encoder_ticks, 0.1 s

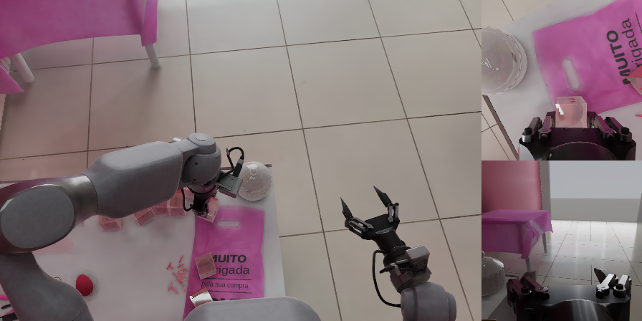R joints -98 64 73 136 38 -35 -25, 417 -328 145, 94 24 -26, 25 -97 1, 88. L joints 110 77 -72 -98 -60 24 52, 436 44 57, 0 0 -100, -91 42 0, 41. Camera 53 -24 1116, 44 -2 -90, -6 -100 -1
936,2779,2878,3593,2476,1648,1761,88,3301,2924,1226,927,1369,2318,2635,41

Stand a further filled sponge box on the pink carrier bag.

936,2779,2878,3593,2476,1648,1761,88,3300,2922,1225,925,1370,2316,2635,34
